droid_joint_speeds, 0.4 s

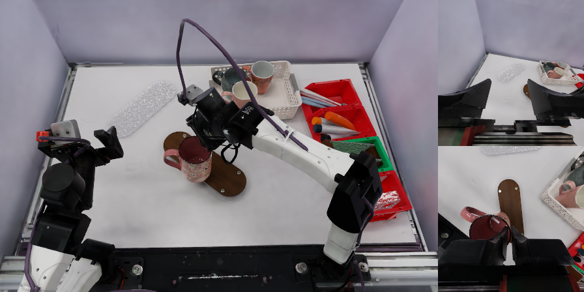R joints 50 102 94 -43 4 5, 299 36 194, 47 44 -76, 68 -73 0, 6. L joints -14 25 33 -6 -20 -8, 258 297 295, 99 11 3, 10 -98 15, 92. Camera -173 2 946, 52 -1 -86, -1 -100 0

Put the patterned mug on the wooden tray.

[0.27, 0.12, -0.08, 0.15, 0.07, 0.06, 1.00, 0.00, 0.00, 0.00, 0.00, 0.00, 0.00, 0.00]
